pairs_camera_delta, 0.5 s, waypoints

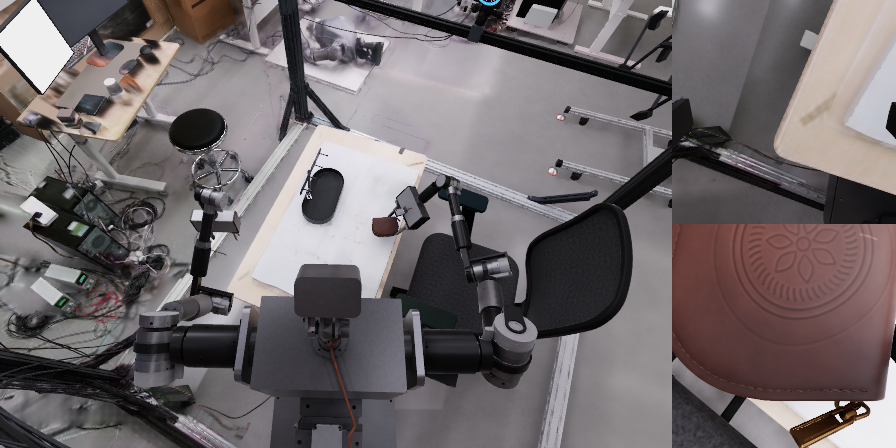R 245 -1 1516, -49 53 69, -27 -84 46, 81. L -427 50 1382, -1 50 87, 100 2 0, 82. Camera 1408, -1 -48 -88

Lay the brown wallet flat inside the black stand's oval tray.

R: position x=-48 y=-48 z=-56 rotation rx=+0.4 ry=+8.2 rz=+15.6 grip=-5 | L: position x=-2 y=-2 z=-1
